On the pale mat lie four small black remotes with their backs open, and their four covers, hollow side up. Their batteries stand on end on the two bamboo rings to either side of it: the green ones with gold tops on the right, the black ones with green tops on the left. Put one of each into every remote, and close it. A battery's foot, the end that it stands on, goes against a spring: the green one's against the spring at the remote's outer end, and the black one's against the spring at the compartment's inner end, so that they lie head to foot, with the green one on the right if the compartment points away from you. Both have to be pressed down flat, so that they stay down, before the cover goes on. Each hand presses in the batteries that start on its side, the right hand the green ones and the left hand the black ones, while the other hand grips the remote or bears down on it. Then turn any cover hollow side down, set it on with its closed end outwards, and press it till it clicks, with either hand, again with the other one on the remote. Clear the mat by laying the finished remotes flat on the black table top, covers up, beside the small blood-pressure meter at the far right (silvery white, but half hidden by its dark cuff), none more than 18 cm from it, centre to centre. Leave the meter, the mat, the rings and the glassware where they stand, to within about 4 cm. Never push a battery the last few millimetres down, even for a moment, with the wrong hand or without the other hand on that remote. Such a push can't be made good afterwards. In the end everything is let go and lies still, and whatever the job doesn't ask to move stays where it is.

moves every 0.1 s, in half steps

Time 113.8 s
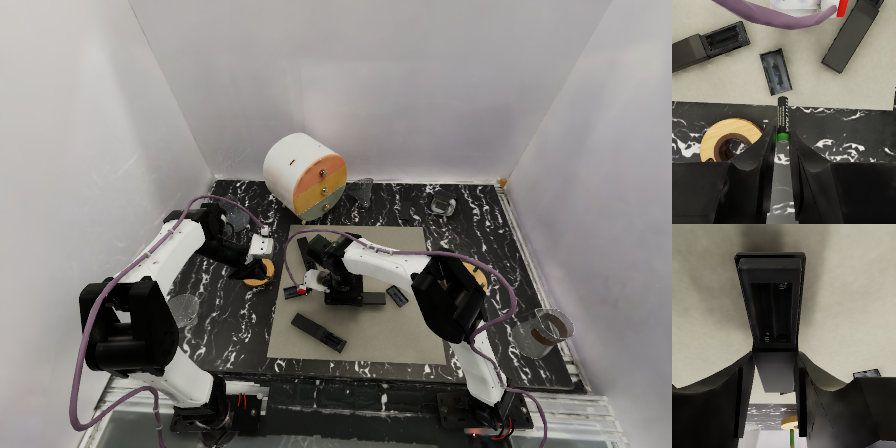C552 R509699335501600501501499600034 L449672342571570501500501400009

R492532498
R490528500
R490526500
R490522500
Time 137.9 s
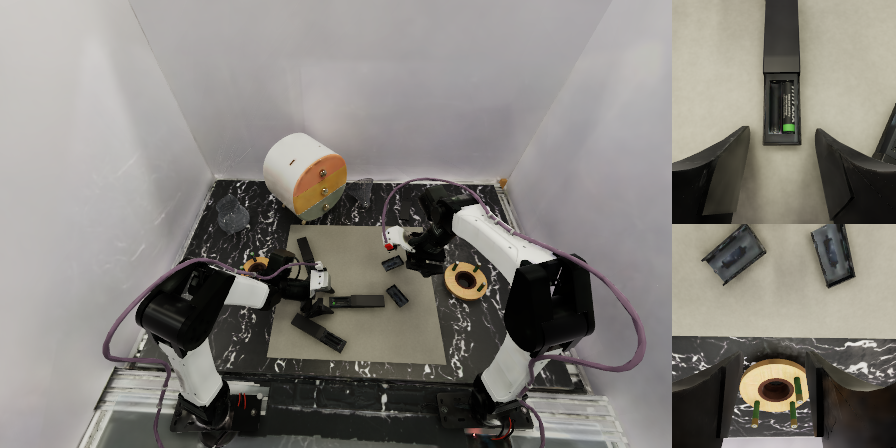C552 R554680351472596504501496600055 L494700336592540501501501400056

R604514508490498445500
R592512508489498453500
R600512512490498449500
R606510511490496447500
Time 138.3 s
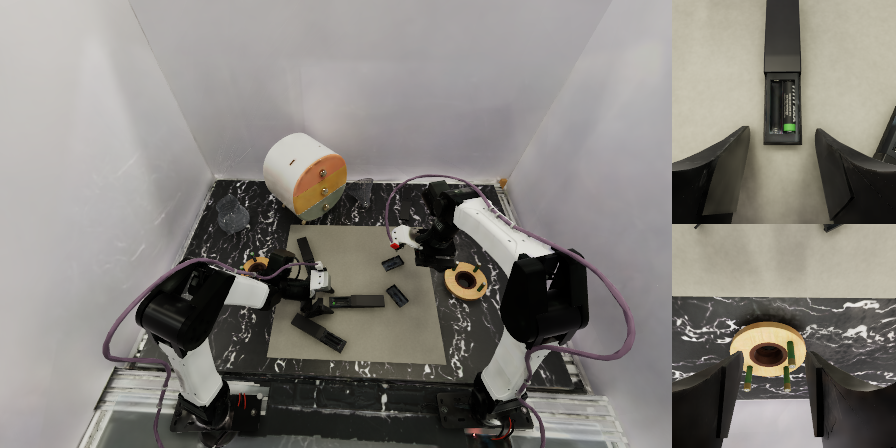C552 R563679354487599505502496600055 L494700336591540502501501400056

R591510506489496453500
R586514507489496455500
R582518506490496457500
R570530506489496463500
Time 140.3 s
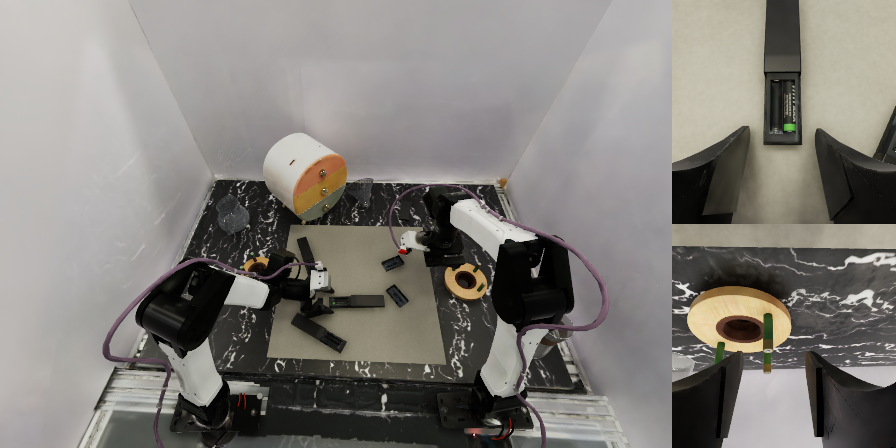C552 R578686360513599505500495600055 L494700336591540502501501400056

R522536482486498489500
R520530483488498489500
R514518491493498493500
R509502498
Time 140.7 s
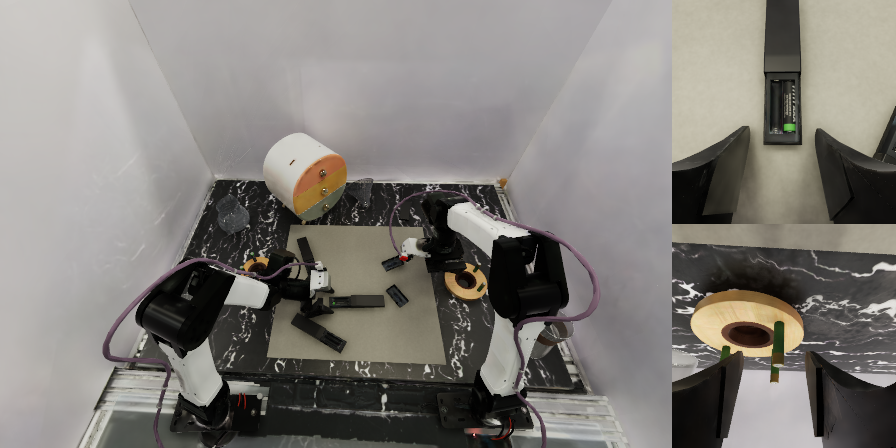C552 R580691358517599499500501600055 L494700336591540502501501400056

R504496503
R500496502
hold
hold
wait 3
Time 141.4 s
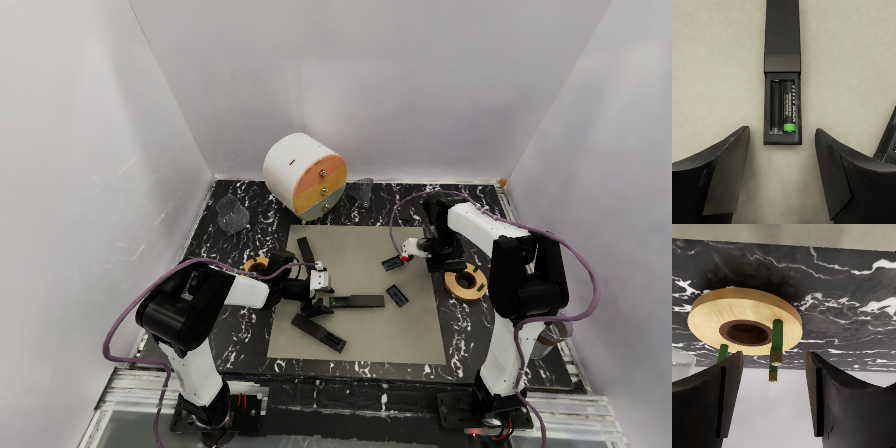C552 R581691358518598500499500600055 L494700336591540502501501400056

R498498500500500500460 L500500500500502500462
R498498500500500500460 L500500500500502500462
R498498500500500500460 L500500500498500500473
R498498500500500500484 L500498500500500500486
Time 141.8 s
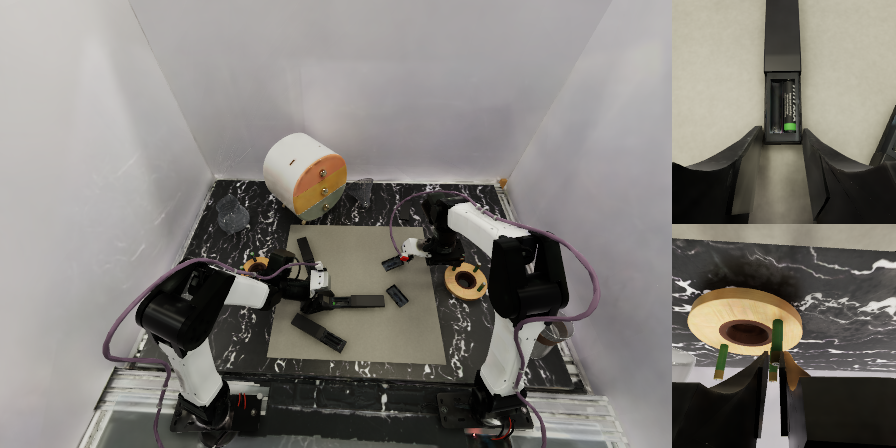C552 R581691358518598500499500600009 L494701336591540502501501400033

R498498500500500500491 L500498502500500498486
R498498500500500500492 L500498502500500500486
R498498500500500500492
R499482506504500501492
R498466510508500502492
R494450509507500504492
R490434510509498504492
R473426505508498512492
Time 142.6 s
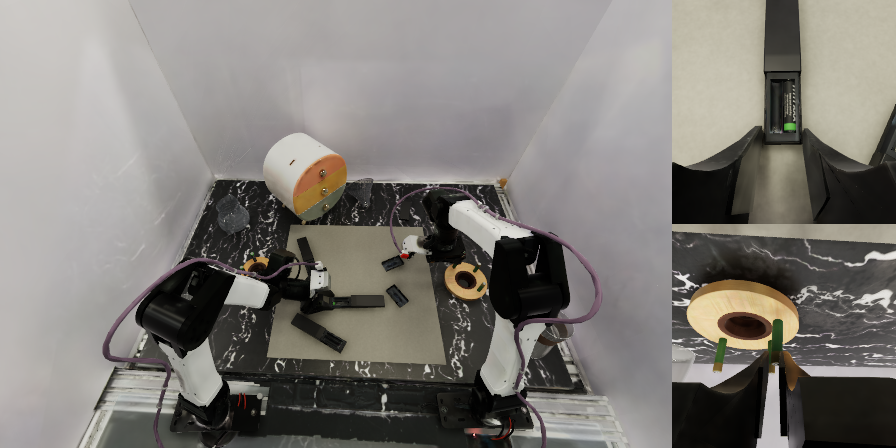C552 R581687359518598501499499600009 L494701336591541501501501400034

R458430494506498520492
R435456477502498533492
R413478464498498542492
R425490469497500538492
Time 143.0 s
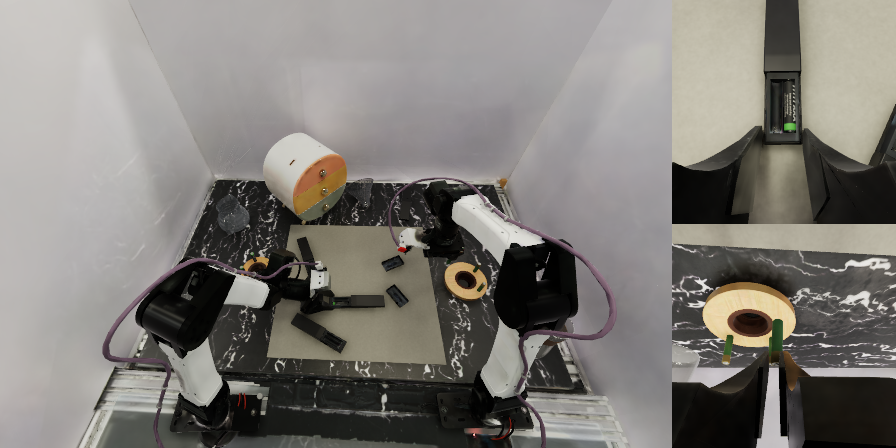C552 R574681358506600504497496600009 L494701336591541501501501400034

R417502465496502542492
R412508462493502544492
R419508466494502542492
R408504472499502547492
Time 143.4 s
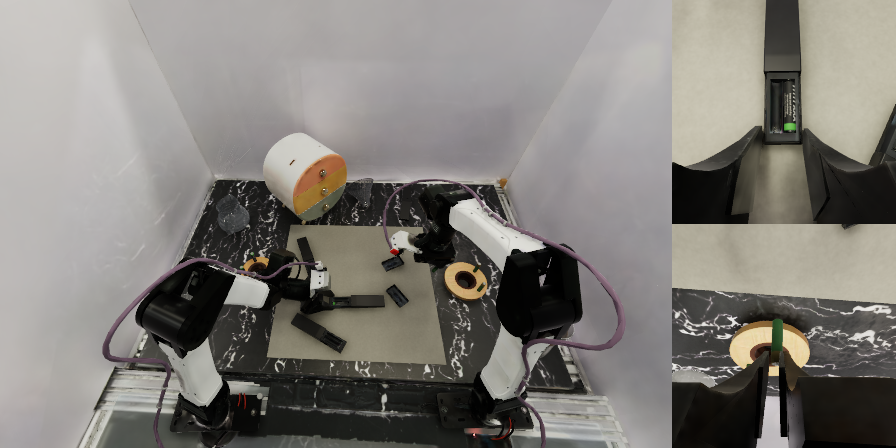C552 R564682352490600499497500600009 L494701336591541501501501400034

R401502476502504551492
R412500481503504545492
R402498481502502549492
R395498483502502551492
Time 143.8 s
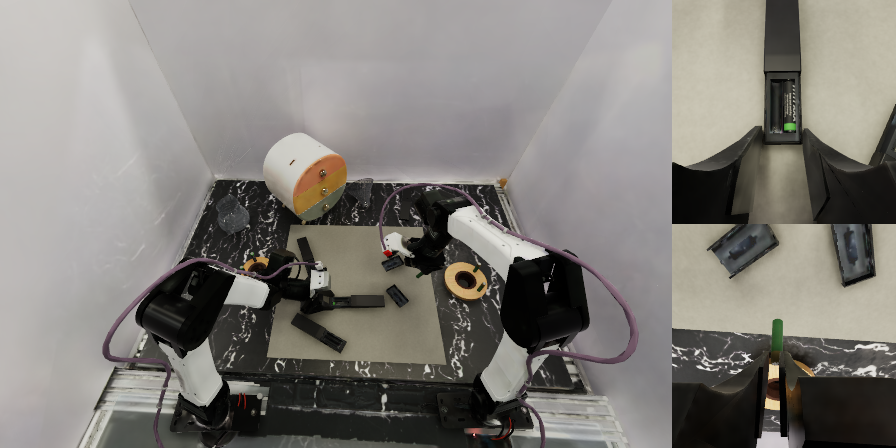C552 R553683348472596499498500600009 L494701336591541501501501400034

R407498484503502547492
R402498483502502551492
R395494483504504554492
R405492487502504549492
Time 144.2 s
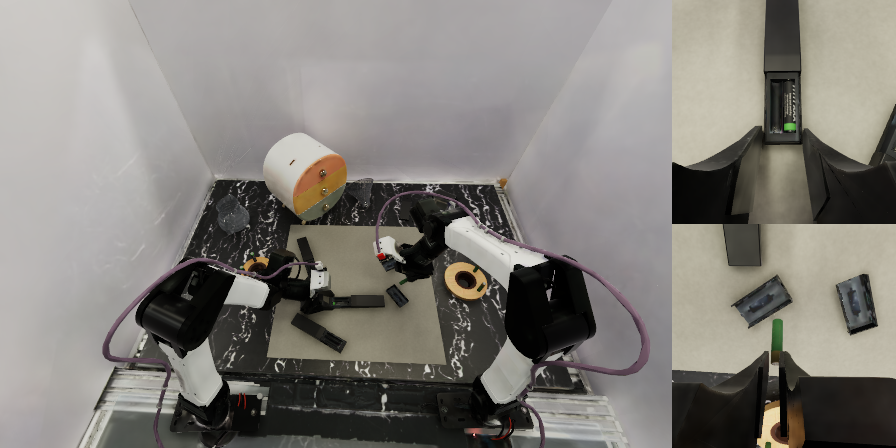C552 R542686344456590499498501600009 L494701336591541501501501400034

R398490488502502551492
R392488489503502556492
R404488489502502551492
R399484486503500556492
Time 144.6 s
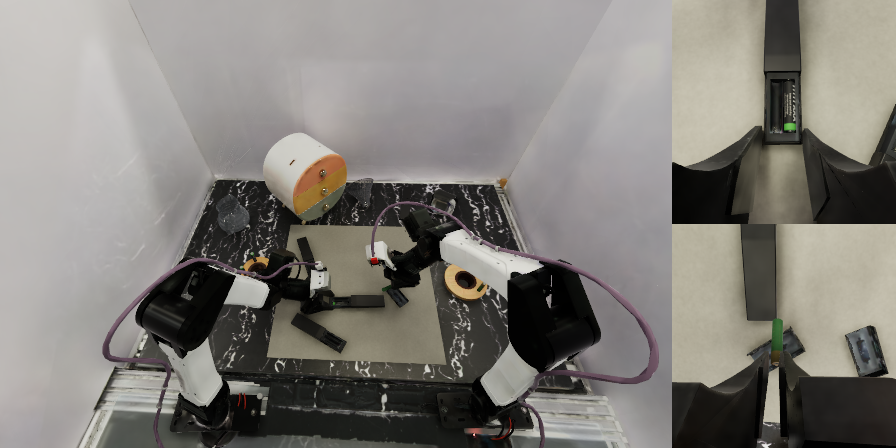C552 R531688340440580498499501600009 L494701336591541501501501400034

R392478489505500558492
R404478491506500552492
R400482490504498552492
R405482497503500547492
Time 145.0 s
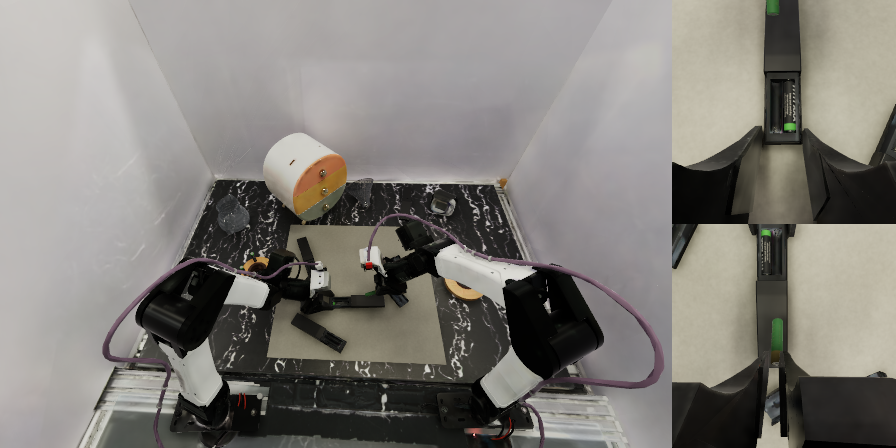C552 R520690337427568499500501600009 L494701336591541501501501400034

R416484500504500544492
R426490502503498535492
R436494504502498531492
R442500503501498525492
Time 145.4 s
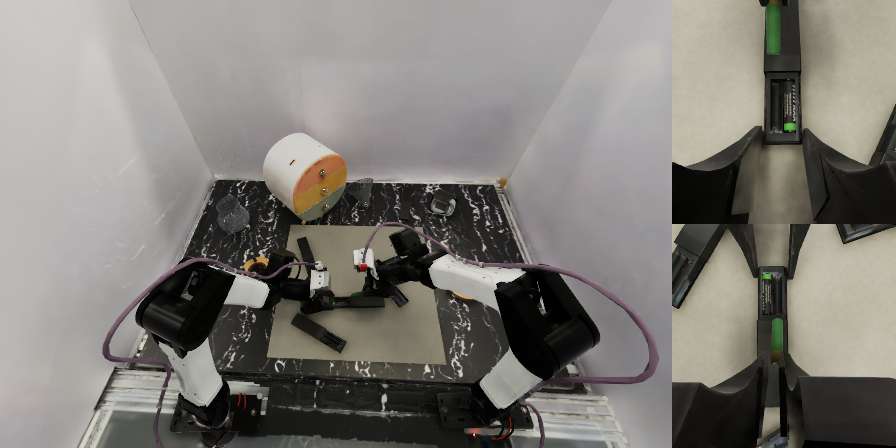C552 R512690337420560501501500600009 L494701336591541501501501400034

R453504499498498520492
R460506498499496516492
R465504501499496514492
R467506500500496512492
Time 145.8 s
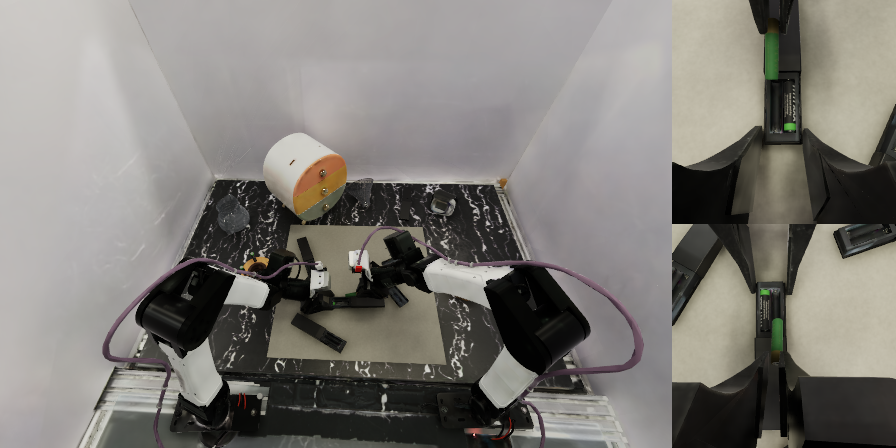C552 R508691337418557502501499600009 L494701336591541501501501400034

R470508496498496512492
R476504495498496510492
R478506496498496510492
R478506496498496510492
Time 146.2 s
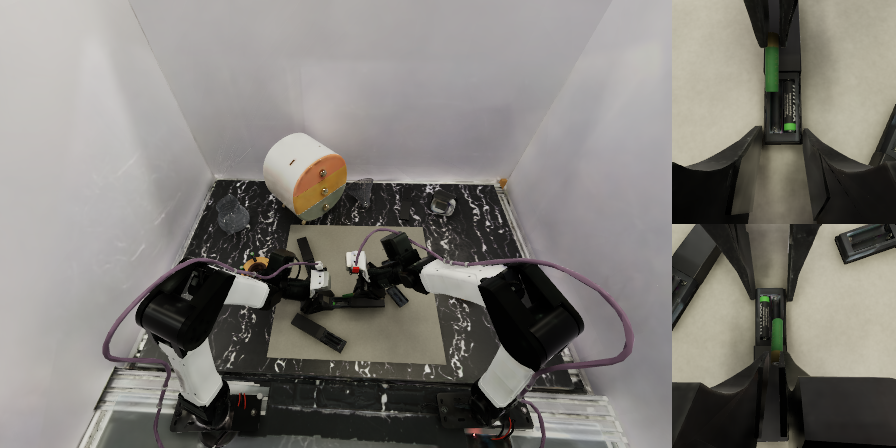C552 R506693337417556501501499600009 L494701336591541501501501400034

R480506496498496508492
R483504495498496508492
R487500495498496508492
R486500497498498508492
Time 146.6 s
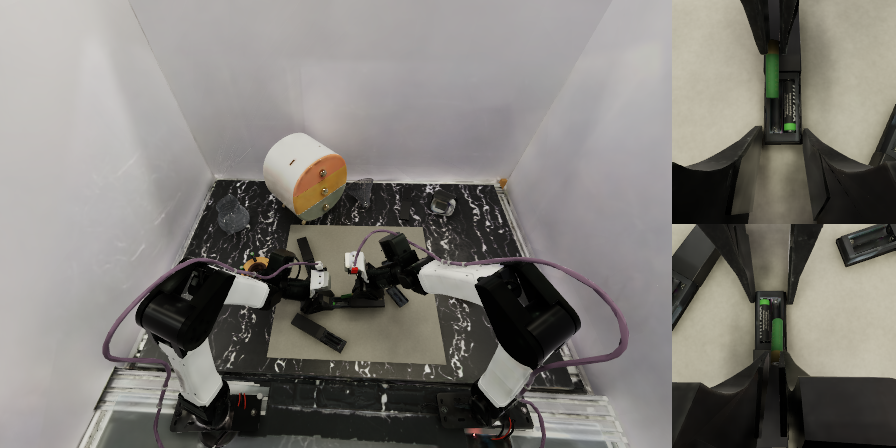C552 R505693337417555501501500600009 L494701336591541501501501400034

R489500496498498508492
R489500496498498508492
R489500494499496506492
R491498496499496506492
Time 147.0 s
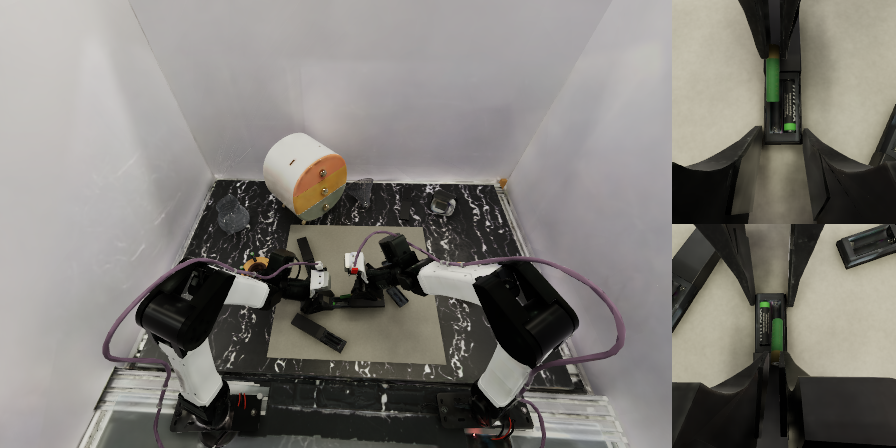C552 R504694337416554501501500600009 L494701336591541501501501400034

R493496496
R496496499
hold
hold
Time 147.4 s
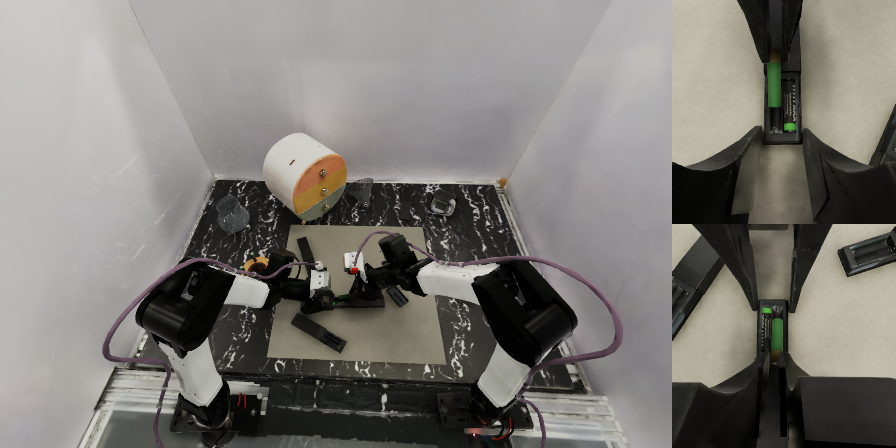C552 R503693337415552500500500600009 L494701336591541501501501400034

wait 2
R502504500
R500508500500500500492
R496512499
R492516498500500502492
R494512499
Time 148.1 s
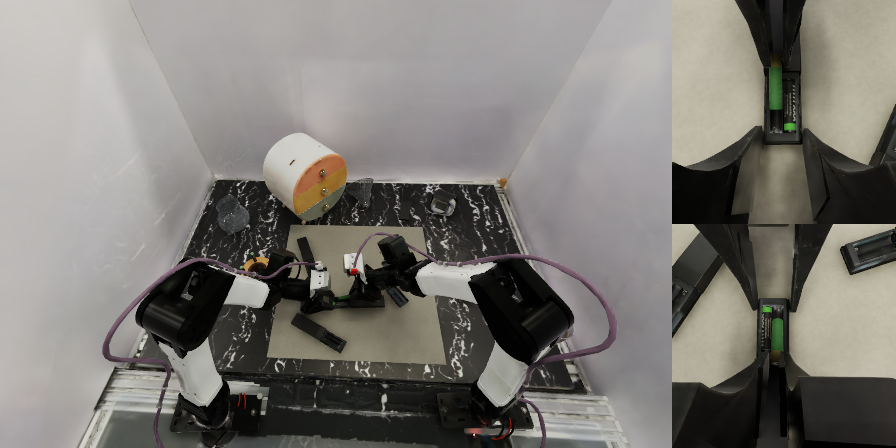C552 R503695336415552499500501600009 L494701336591541501501501400034

R490510498
R487508502
R485506501
R487508502
